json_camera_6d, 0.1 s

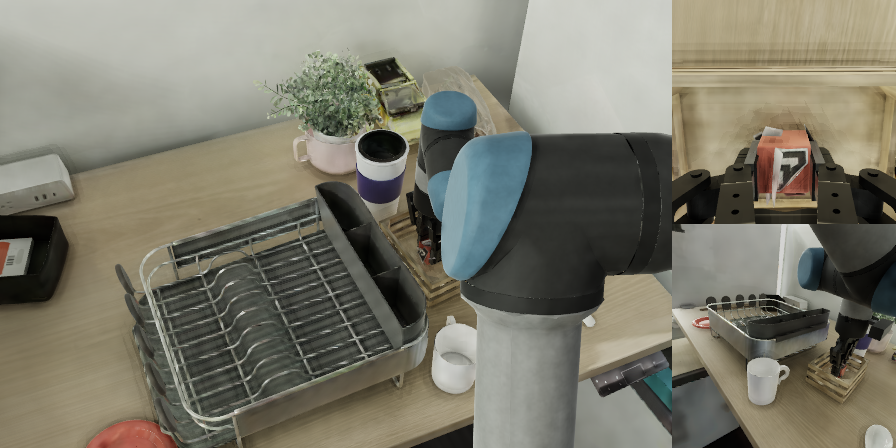R 158 40 1239, 0 69 73, 49 63 -60, 27. Camera 972, 0 -68 -73
{"arm": {"position": [0.158, 0.040, 1.239], "rotation": [0.871, -0.356, 0.339, 0.491, 0.634, -0.598], "gripper": 0.027}}

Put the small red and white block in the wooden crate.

{"arm": {"position": [0.159, 0.047, 1.247], "rotation": [0.871, -0.356, 0.337, 0.491, 0.635, -0.597], "gripper": 0.000}}
